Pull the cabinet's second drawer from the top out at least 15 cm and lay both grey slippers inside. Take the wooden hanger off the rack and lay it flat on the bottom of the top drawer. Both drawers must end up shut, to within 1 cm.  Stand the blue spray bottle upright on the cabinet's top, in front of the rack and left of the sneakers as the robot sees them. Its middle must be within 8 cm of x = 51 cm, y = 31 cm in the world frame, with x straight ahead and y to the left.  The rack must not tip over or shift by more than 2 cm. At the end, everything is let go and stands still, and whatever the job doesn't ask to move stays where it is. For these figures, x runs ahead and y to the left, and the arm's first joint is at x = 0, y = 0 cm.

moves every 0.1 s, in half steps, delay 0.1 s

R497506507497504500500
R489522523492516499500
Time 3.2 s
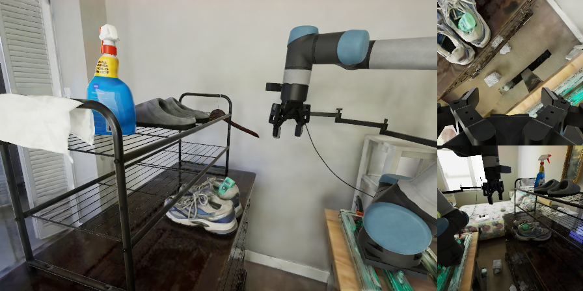C515 R555536412499600502589500546085

R477548551482536498500
R466580583469560495500
R460616619457586494500
R463652654443610492500
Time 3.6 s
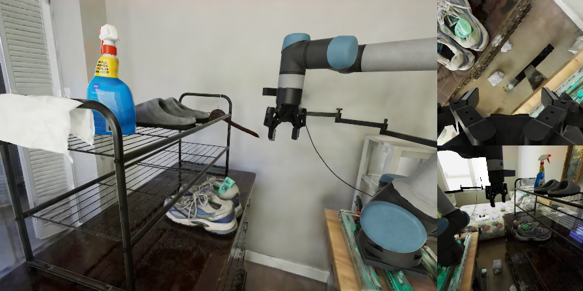C515 R552543419499600493595503531085

R474686683433632489500
R484652649444608491500
R501674664437620488500
R523694673429632487500
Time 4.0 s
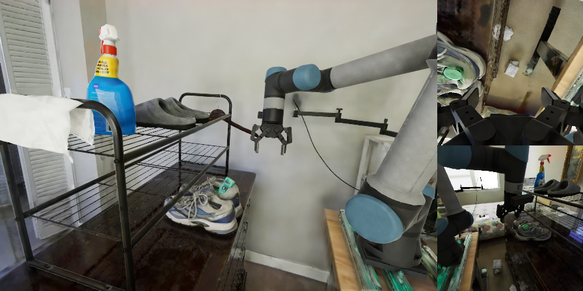C515 R548562438494595470598500482085

R523658639443606489500
R544684651432624487500
R564704656422634487500
R557666621436610489500
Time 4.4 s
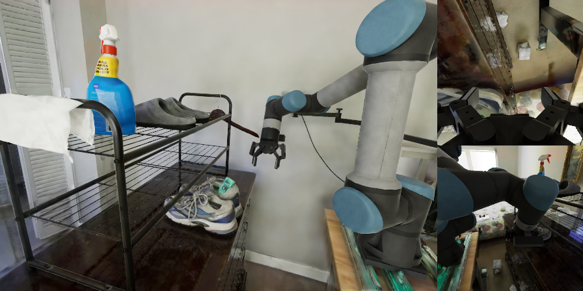C515 R552583457479585452578485439085

R575686626426622489500
R590696620419628489500
R576656593433602492500
R590668588425608492500
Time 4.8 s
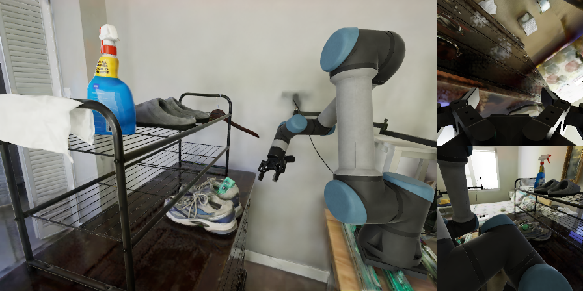C515 R560606472456570445538459417085

R595668577422608494500
R599670570419608496500
R596662559421604500500
R585638543431588503500
